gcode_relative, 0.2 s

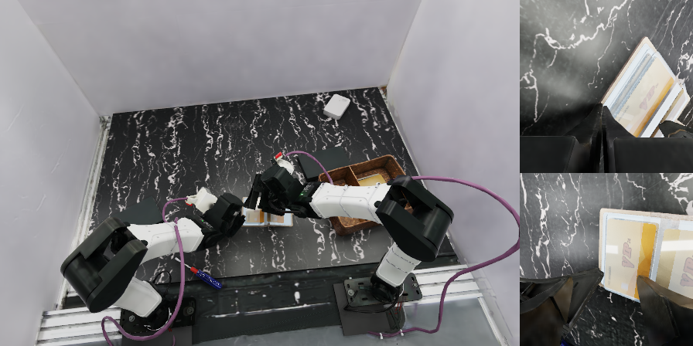R 271 12 64, 54 45 -71, -3 -84 -55, 64. L 252 69 18, 63 -18 -76, 49 -67 56, 0. Camera -143 26 891, 54 -4 -84, -10 -99 -2

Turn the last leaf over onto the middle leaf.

T1 G91 G1 X-0.9 Y-15.0 Z-3.0 A-3.8 B0.2 C0.0 S78.1
T2 G91 G1 X0.0 Y0.0 Z0.0 A-0.3 B0.4 C0.0 S0.0
